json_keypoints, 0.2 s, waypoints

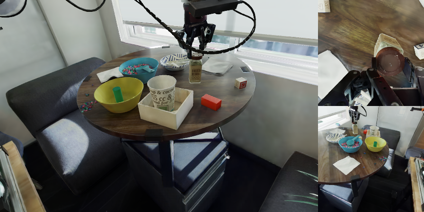R 749 -191 132, 2 0 -100, -91 41 -2, 45. Camera 233 -571 383, 51 62 -59, 71 -69 -11
{"arm": {"points": [746.5, -190.8, 251.9, 778.1, -204.2, 132.5, 719.1, -177.5, 131.4]}}

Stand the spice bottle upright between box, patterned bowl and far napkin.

{"arm": {"points": [746.6, -189.5, 232.9, 758.5, -194.7, 113.0, 735.8, -184.4, 112.9]}}
